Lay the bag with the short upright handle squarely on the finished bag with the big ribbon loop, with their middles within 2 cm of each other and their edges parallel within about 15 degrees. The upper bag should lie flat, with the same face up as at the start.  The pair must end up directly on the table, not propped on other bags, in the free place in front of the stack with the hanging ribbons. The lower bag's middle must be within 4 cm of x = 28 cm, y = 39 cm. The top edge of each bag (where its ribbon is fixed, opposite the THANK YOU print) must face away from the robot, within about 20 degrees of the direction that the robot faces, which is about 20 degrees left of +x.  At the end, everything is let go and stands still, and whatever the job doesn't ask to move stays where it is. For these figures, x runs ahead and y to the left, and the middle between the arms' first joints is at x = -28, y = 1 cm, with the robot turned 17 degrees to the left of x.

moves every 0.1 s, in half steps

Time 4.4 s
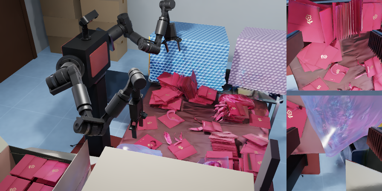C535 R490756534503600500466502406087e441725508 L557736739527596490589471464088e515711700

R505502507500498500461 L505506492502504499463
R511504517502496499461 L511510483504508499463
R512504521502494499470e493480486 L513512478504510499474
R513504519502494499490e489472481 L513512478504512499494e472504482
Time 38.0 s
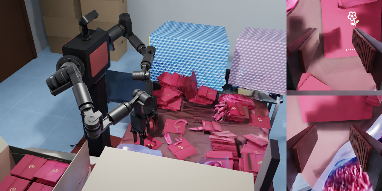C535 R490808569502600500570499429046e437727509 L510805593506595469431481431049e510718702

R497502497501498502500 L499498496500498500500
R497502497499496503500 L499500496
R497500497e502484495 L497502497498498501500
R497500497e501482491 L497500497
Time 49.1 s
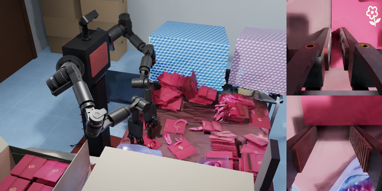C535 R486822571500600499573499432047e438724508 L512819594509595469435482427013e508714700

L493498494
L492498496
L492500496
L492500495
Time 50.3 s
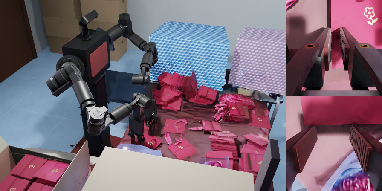C535 R487816571499600499575499434047e440722509 L513813595509595469435482426013e512710702

R511490507 L503490503
R506498504e504490500 L497496499
R503500503e504490499 L497498497
R503498503 L497498497
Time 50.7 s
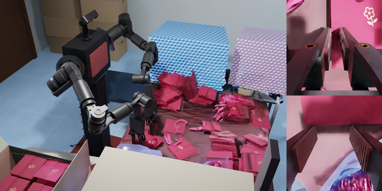C535 R488815572499600499575500434047e441721509 L513812595510595469436482426013e513710702

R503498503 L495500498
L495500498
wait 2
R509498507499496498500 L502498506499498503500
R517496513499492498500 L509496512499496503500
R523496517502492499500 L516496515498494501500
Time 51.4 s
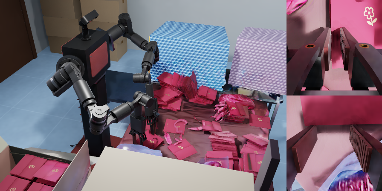C535 R490815573500600498577499436047e442722511 L515811597510594469438481424013e515709704

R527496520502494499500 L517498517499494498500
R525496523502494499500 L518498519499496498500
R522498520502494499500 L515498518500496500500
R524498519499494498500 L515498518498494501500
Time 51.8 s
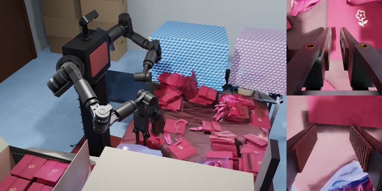C535 R495814578501600500580499440047e446723514 L516811600510594468440480422013e519708707

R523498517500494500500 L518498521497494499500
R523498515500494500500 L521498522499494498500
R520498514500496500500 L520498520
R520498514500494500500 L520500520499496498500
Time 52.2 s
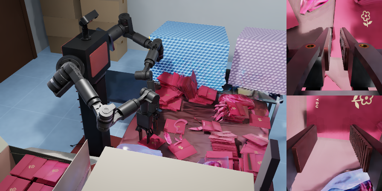C535 R500814581501600500583499444047e449724518 L519810603512594467443479420013e523708711

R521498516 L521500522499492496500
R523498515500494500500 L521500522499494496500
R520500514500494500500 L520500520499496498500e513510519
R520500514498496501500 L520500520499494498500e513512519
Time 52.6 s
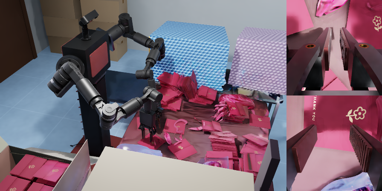C535 R504813584501600500585499447047e453725522 L523810608515593467447480418013e527708715

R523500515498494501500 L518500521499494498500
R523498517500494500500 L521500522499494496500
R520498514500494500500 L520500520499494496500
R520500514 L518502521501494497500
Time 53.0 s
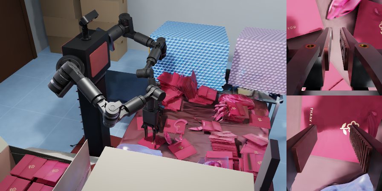C535 R508813587501600500587499451047e456725527 L526809611518592466450479416013e529709718

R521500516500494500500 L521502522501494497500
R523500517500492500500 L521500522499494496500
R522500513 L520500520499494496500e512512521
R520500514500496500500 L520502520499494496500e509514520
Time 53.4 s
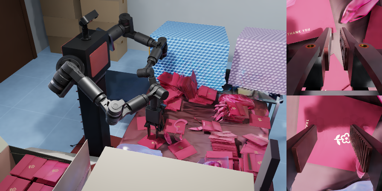C535 R513813590501600500589499454047e459725531 L530810615522592467453480414013e531709721

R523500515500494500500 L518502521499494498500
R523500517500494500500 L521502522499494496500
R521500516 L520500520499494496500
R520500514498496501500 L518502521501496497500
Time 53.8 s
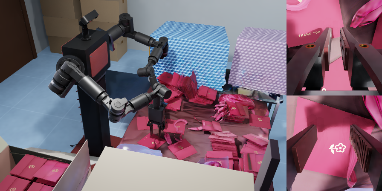C535 R518813594501600500591500458047e462725537 L533810619525591467457479412013e534710725

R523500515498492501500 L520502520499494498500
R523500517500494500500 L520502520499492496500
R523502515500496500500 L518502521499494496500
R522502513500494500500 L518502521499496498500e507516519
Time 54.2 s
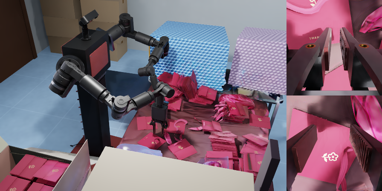C535 R523814597500600500593500462047e465725542 L537810623528590467461479410013e536711728

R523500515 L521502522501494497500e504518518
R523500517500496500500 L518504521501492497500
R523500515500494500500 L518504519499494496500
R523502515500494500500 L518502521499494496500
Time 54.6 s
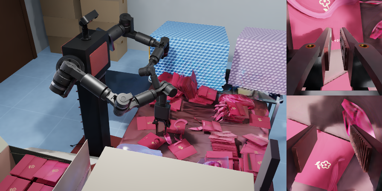C535 R527814600500600500594500466047e467724548 L541810627532589468465479409013e537713731

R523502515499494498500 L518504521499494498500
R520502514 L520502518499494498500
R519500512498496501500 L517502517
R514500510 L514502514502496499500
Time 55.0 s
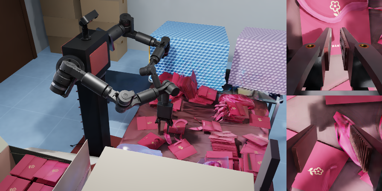C535 R531814603500600500595500469047e469723553 L544810630534589468468479408013e538714734

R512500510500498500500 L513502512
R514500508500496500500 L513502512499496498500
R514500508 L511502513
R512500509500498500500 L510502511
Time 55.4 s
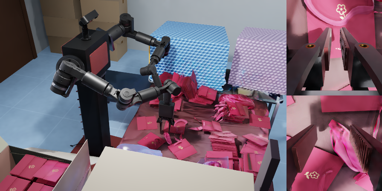C535 R534815605500600500596500471047e470722557 L546811632535589469470479407013e539714736

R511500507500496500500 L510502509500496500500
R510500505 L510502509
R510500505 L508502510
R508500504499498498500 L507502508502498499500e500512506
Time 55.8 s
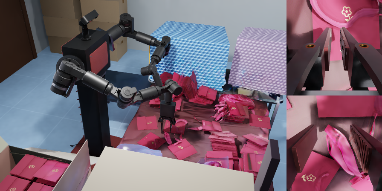C535 R536815606500600500596500473047e471721560 L548811635535589470472480406013e539714737

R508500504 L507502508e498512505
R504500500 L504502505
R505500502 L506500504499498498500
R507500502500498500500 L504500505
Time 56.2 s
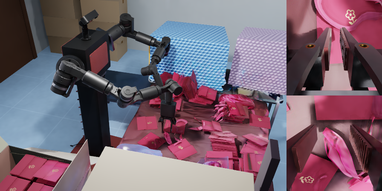C535 R537815607501600500596499473047e471721561 L549811635536588471473480406013e539716738

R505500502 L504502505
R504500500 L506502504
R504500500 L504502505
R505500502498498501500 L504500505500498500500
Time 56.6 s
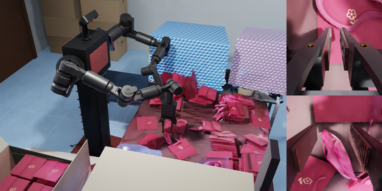C535 R538815608500600500597500474047e472720563 L549811636536588471473480406013e539716738

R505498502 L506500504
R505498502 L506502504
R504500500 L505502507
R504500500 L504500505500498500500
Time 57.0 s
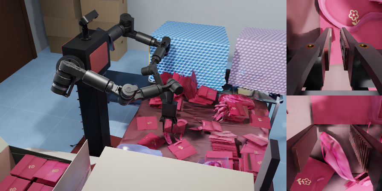C535 R538815608500600500597500475047e472720565 L549812637537588471474480406013e539716739

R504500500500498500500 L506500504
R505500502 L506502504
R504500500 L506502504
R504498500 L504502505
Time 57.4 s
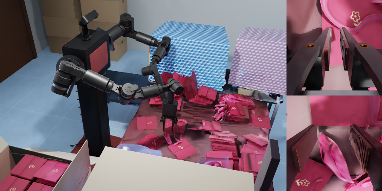C535 R539815609500600500597500476047e472719566 L550812637537588471474480405013e540716739

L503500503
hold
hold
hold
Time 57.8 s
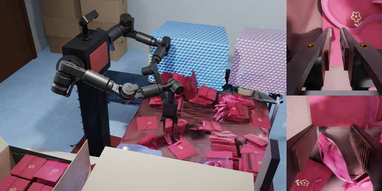C535 R539815609500600500597500476047e472719566 L550812638537588471474480405013e540716739

R493496492500502500517 L495496493500502500535
R484492485500504500518 L488492485501504502535
R478492480500506500513 L484488480501506502526
R486496486 L491492486500504500507
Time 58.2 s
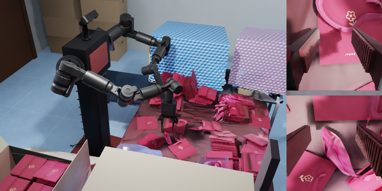C535 R537813607501600500596499472063e472720561 L549810636536589470472480406047e539715738

R489496487 L491494486500504500500
R484492485500504500500 L487490483501506502500
R478492480500508500500 L486488480501506502500
R478492480500506500500 L485488478500506500500
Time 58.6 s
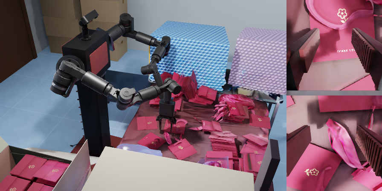C535 R534811604501600500595499469063e470721555 L547808632534589470468480407047e539714736

R480492480500506500500 L484490478500506500500
R480492480500506500500 L484490478501506502500
R487496488 L491494488e496508495
R487496488498504501500 L491494486500504500500e494510496
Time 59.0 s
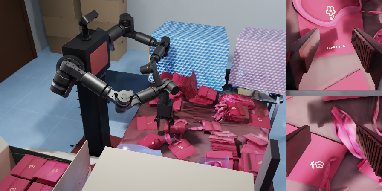C535 R531810601501600500594499466063e469721550 L544806628532589468465480408047e538714734

R481494483498506501500 L487494481501506502500
R478494480500506500500 L484492478501506502500
R480494480500506500500 L485490478501506502500
R479496478500506500500 L484490478501508502500
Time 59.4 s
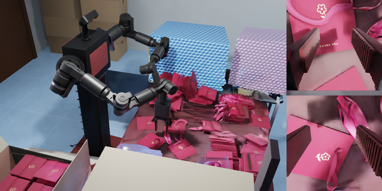C535 R526809597501600500592499461063e467722544 L541805625530590468461481410047e536713731

R478494480500506500500 L484490478498506501500
R487496488 L491496486
R487498488500504500500 L491498486501504502500
R481498483500506500500 L487496481503506501500
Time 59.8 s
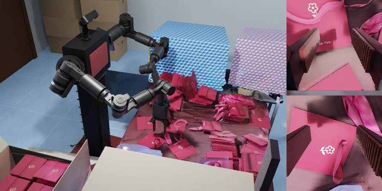C535 R523808594501600500591499458063e465722540 L539804621528590467458480412047e535713729

R478498480500506500500 L483494476501506502500
R478498480500506500500 L483494476501508502500e489508487
R478496480500506500500 L485494478500508500500e489510487
R477496479500506500500 L484496478501506502500
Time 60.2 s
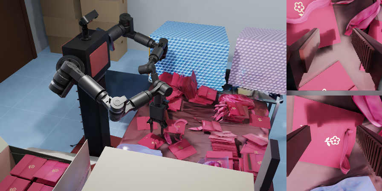C535 R519807590502600500588499453063e462722534 L535803616525591466453480414047e533713725

R487498488 L490498489
R487500488500504500500e490510489 L488498485500504500500
R481500483500506500500 L486500480500506500500
R478502480501506502500 L483498476501506502500
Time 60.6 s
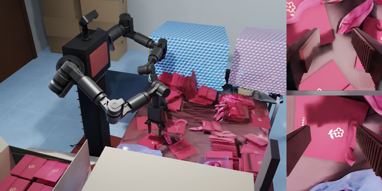C535 R515807587501600500587499450063e459723530 L533803613523591465450481416047e532713723

R478502480501506502500 L484498478501506502500
R477500479500508500500 L484498478501506502500
R477500479500508500500 L484498478501506502500
R487502488 L490500484
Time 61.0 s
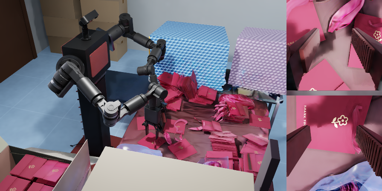C535 R511807583501600500584499446063e456723525 L530803609521591465447481418047e529713719

R487504488498502501500 L490500484500504500500e491510493
R481502483500506500500 L487502481500506500500e487512488
R478504480500506500500 L482504479501506502500
R478504480500506500500 L484502480501506502500
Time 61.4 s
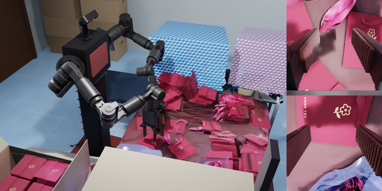C535 R508808581501600500582499443063e453723522 L528803606519592465444481420047e527714717

R479502482500506500500 L484502480501506502500
R483502483500504500500 L487502481500506500500
R486504486500504500500 L488500485
R487504488 L489500487501504502500
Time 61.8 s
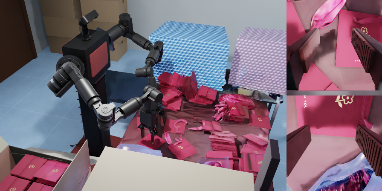C535 R504808577501600500580499440063e450723518 L525803602517592464440480422047e524714714

R488502490500504500500 L489502487
R488502490 L491502486500502500500
R488502491500504500500 L491502488500504500500
R490504491 L492500490
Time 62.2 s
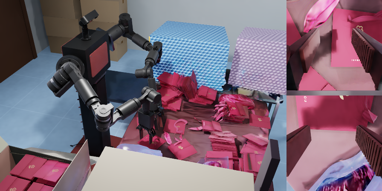C535 R501809575501600500578499438063e448722516 L523803599516592464439480423047e522714712

R490504491 L495500491500502500500
R491502493500502500500 L495502491
R493502494 L495502493500502500500
R493502494500502500500 L493500494501504502500
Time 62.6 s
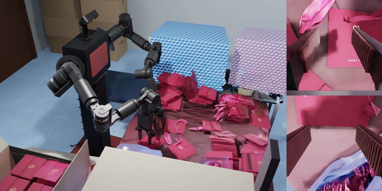C535 R500809574501600500578499437063e446722514 L522804598515592464437480425047e521714710

R494500496 L493500494
R494500496500502500500 L496500495
R494502496 L496500495
R494502496501502502500 L496500495500502500500
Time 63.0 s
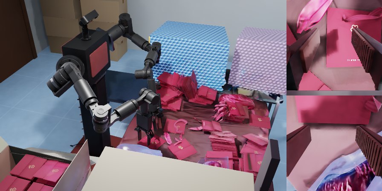C535 R499809573501600500577499436063e446722513 L521804597514592464437480425047e520714710

R497500497 L496502495
R497500497 L499500496
R497502497 L497500497
R496502495498502501500 L496500495502502499500
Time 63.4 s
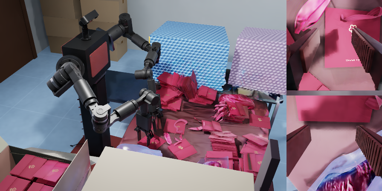C535 R498810573501600500576499435063e445722513 L521804596514592464436480426047e520714709

R495500498 L496500495
R495500498 L497500497
R497502497500502500500 L497502497
R497502497 L496500495500502500500
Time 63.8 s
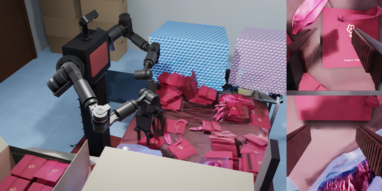C535 R498810572501600500576499435063e445722512 L520804595513592464436480426047e518713708

R494502496 L496500495e501488497
R497500497 Le502488499
hold
hold
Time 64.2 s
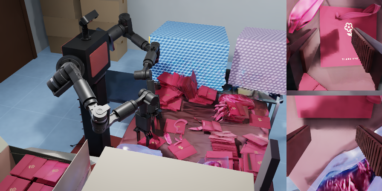C535 R497810571501600499576499435063e444722512 L519804594513592464435480427047e518712707

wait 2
R496508501 L504508500
R494512502 L506516500
R494518502 L506522500
R496520501 L504526500
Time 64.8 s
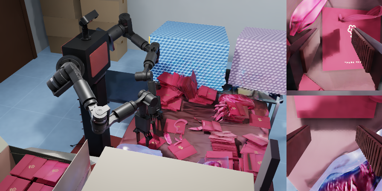C535 R496812572501600499575499434063e444722512 L520807594513592464436480426047e518714707

R496520501500502500500 L503526501
R498514501 L501518502500502500500
R498512501 L500516500
R500514500 L502518499
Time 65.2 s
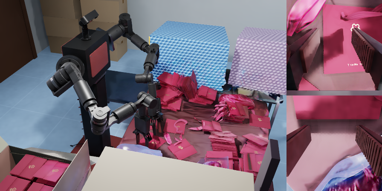C535 R496815572501600500575499434063e443724512 L521811594513592464435480427047e517716707

R500514500 L502518499
R498512501 L500516500
R498510501 L501514502
R498510501 L500510500
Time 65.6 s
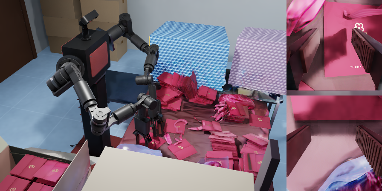C535 R496817572501600500575499434063e443725512 L521814594513592464435480427047e516717707

R500510500 L500510500
R500510500 L500510500
R500508500 L498510501
R500508500 L498508501e501492497
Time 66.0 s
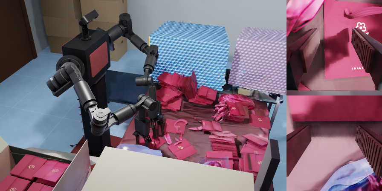C535 R496819572501600500575499434063e442726513 L521816594513592464435480427047e515718707

R500508500 L500508500e501490497
R500508500 L504506499
R500506500 L500506500
R500506500 L500504500
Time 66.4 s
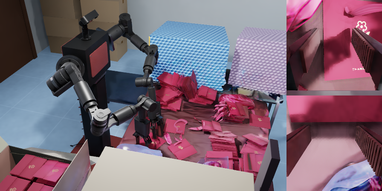C535 R496821572501600500575499434063e442727513 L521817594513592464435480427047e515717706

R501504502 L499504498
R503504501 L497506499
R502506499 L498506501
R500506500 L497504499
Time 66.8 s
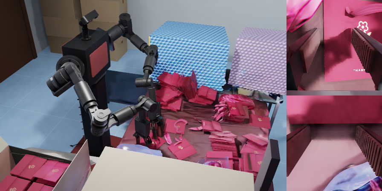C535 R496822573501600500575499434063e442727513 L521818594513592464435480427047e515718706

L500504500
R501502502 L499504498
R503502503 L497504497
R503502503 L497502497e500488496
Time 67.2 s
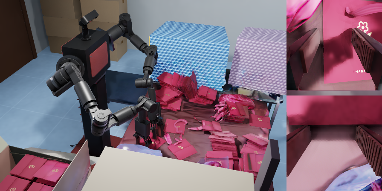C535 R496822573501600500575499434063e443728514 L521819594513592464435480427048e514718706

R503502503 L497502497e500488496
R503502503 L499502496
hold
L498502501500500500495
